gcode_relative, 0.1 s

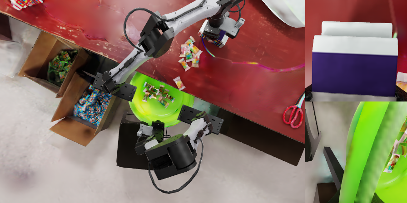R -98 -44 -102, 43 10 -90, 87 23 44, 15. L 393 -134 81, -2 -30 -95, -99 12 -2, 61. Camera -13 -4 865, 2 3 -100, 36 -93 -2

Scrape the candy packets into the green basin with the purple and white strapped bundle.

T1 G91 G1 X0.0 Y0.0 Z0.0 A0.0 B0.0 C0.0 S0.0
T2 G91 G1 X-0.3 Y0.7 Z-0.5 A-0.1 B0.2 C0.1 S50.9
